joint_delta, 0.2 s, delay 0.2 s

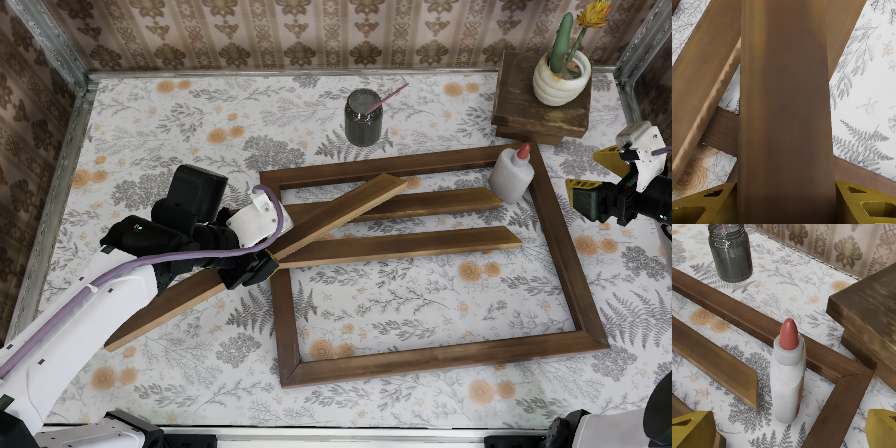R joints -28 90 65 -29 -58 -50, 390 -355 194, 67 59 -44, 66 -75 0, 62. L joints -22 80 57 -39 18 30, 292 132 127, 29 -45 -84, -84 -55 0, 36. Camera -5 -5 855, 43 3 -90, 1 -100 -3

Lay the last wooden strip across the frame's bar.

R500500500500500500501 L326611602534502492464
